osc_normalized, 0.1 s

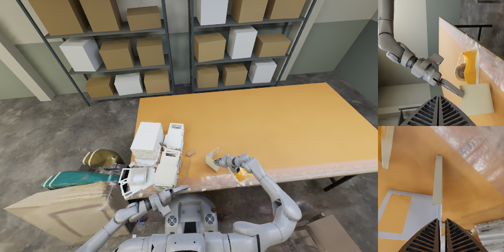R 573 -224 146, 43 45 -78, -72 70 0, 8. L 334 6 279, 44 -89 -14, -3 14 -99, 0. Camera -42 -29 1333, 64 0 -77, -3 -100 -3

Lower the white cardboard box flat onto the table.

[0.003, 0.001, 0.001, 0.000, 0.000, 0.000, 0.87, 0.000, 0.000, 0.000, 0.000, 0.000, 0.000, 1.00]
